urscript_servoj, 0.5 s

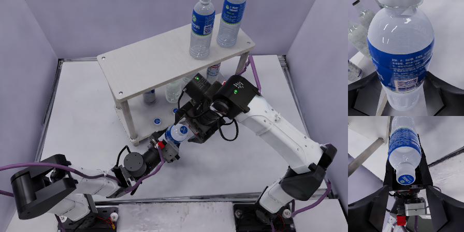R joints 50 91 108 -85 3 97, 193 -30 284, 28 25 -93, -68 -63 -37, 57. L joints -63 80 17 65 -18 24, 234 9 163, 73 -69 3, -62 -67 -40, 56. Camera -169 14 942, 53 -1 -85, -2 -100 0
servoj([0.8750, 1.5918, 1.8796, -1.4828, 0.0502, 1.6968]) # right
rq_move(90) # right
servoj([-1.0993, 1.4044, 0.3036, 1.1367, -0.3163, 0.4211]) # left
rq_move(92) # left

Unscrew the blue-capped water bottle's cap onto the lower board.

servoj([0.8686, 1.5707, 1.7706, -1.3773, 0.0477, 1.6899]) # right
rq_move(93) # right
servoj([-1.0975, 1.3996, 0.3025, 1.1197, -0.3157, 0.4182]) # left
rq_move(209) # left
